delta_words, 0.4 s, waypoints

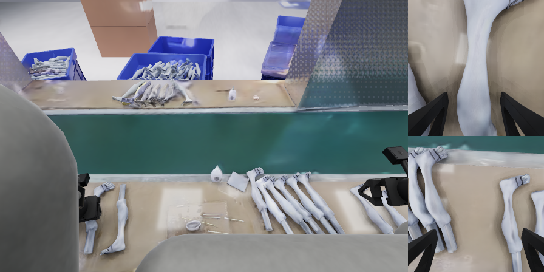R 495 524 286, -2 88 47, 100 -1 7, 88. L -378 664 278, -5 97 22, 98 1 21, 54. Base. Camera 686, 0 72 69, 100 0 0

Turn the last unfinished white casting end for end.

R right 0 tipaway 0 open 1 L right 1 down 2 away 1 tipright 1 close 54 B500500500
